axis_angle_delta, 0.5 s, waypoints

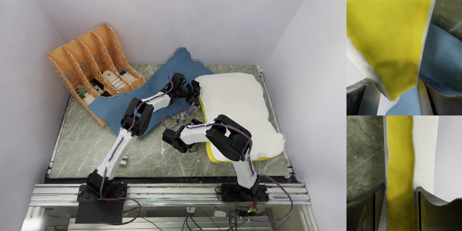R 289 -167 70, 76 -59 -26, 8 -31 95, 46. L 548 -145 49, 23 -91 -34, -14 31 -94, 51. Camera -182 40 963, 52 -3 -85, -1 -100 4

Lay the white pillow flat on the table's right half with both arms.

right position: -0.1 -0.2 0.4; rotation: -0.90 0.33 0.29 2.2; gripper: 1.4
left position: 0.5 0.1 0.7; rotation: -0.04 -0.99 0.13 2.3; gripper: 0.8
